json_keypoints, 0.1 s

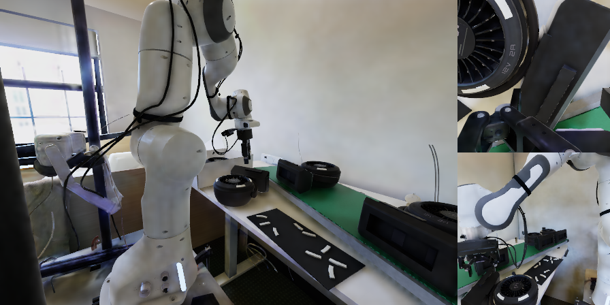R 458 306 154, 10 -9 -99, 67 75 0, 85. Camera -75 -438 381, 48 85 -20, 87 -49 1
{"arm": {"points": [445.7, 316.4, 273.3, 422.8, 266.7, 154.2, 493.0, 345.4, 154.5]}}

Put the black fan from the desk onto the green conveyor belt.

{"arm": {"points": [459.8, 316.6, 266.6, 417.3, 284.3, 146.9, 510.0, 334.1, 146.8]}}
